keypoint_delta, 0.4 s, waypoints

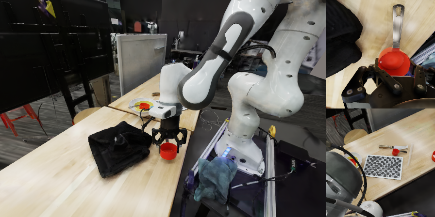R 57 432 365, 4 97 -26, 100 -3 6, 72. Camera 474, 4 52 85, 100 -8 0

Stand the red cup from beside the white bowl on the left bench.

R494514500535497502454501497
